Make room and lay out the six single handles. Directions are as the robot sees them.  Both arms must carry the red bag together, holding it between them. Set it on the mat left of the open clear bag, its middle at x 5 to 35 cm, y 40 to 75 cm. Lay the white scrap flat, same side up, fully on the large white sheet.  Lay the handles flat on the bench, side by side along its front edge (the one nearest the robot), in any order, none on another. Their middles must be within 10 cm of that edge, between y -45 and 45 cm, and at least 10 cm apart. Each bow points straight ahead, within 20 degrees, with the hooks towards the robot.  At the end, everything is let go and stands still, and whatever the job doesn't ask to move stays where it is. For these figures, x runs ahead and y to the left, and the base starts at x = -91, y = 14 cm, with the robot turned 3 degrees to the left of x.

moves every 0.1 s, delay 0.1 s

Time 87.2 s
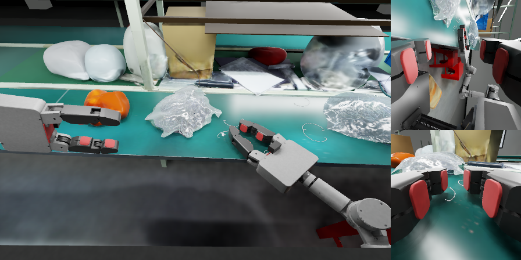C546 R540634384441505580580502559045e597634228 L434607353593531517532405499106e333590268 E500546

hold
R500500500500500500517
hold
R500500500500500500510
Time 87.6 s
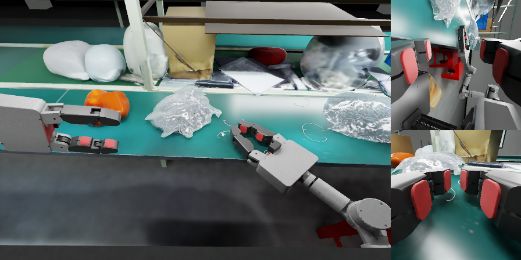C546 R540634384441505580580502559042e597634228 L434607353593531517532405499106e333590268 E500546

hold
hold
R500501500500500500518
hold
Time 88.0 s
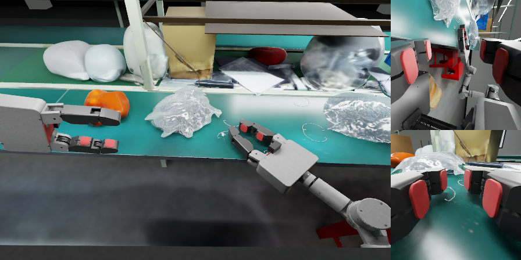C546 R540634384441505580580502559037e597634228 L434607353593531517532405499106e333590268 E500546

R500500500500500500508
R500500500500500500509
hold
R500501500500500500519
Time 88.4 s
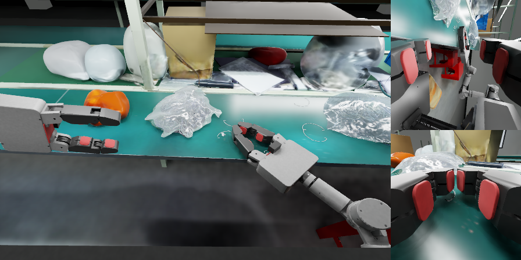C546 R540634384441505580580501559047e597634228 L434607353593531517532405499106e333590268 E500546

hold
R500500500500500500506
R500501500500500500510
R500502500500500500491
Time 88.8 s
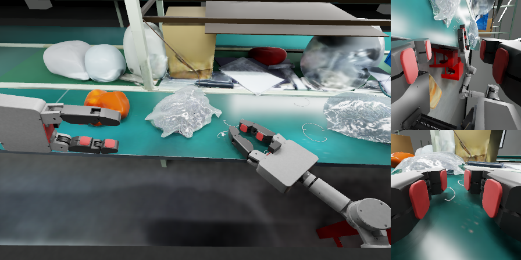C546 R540634384441505580580501559018e597634228 L434607353593531517532405499106e333590268 E500546

R500503500500500500512
R500504500
R500505500e510500499
R501504500500500500517e512500499
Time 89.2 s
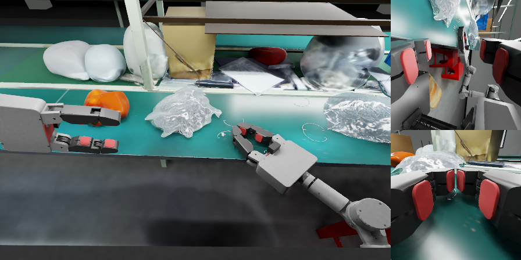C546 R540634385441505580580501559041e598634228 L434607353593531517532405499106e333590268 E500546

R501503500
hold
R500500500500500500524
hold
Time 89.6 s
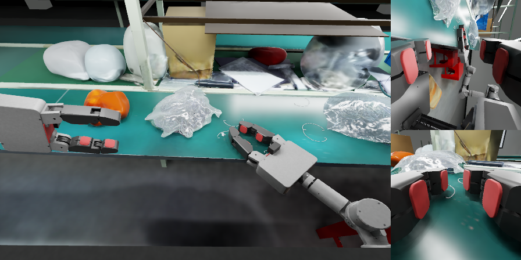C546 R540635385441505580580502559030e600634228 L434607353593531517532405499106e333590268 E500546

R500501500500500500509
R500501500500500500514
hold
R500500500500500500512
